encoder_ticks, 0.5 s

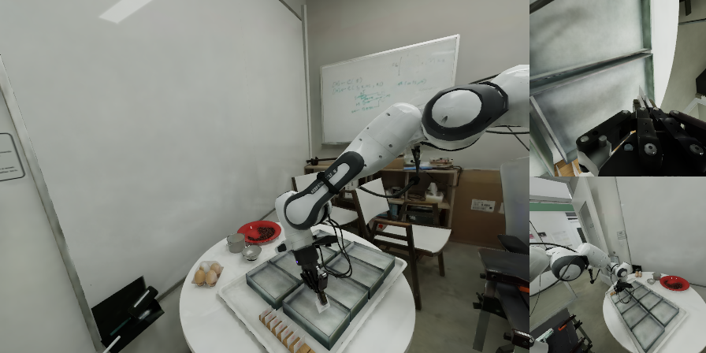R joints -15 67 19 -75 -5 111 -62, 585 50 91, -46 25 -85, -76 39 52, 2. Camera 400 572 628, 55 -80 -24, -83 -55 -9
1875,2809,2269,1194,1988,3314,1346,2

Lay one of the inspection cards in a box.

1891,2886,2268,1302,1987,3256,1348,2
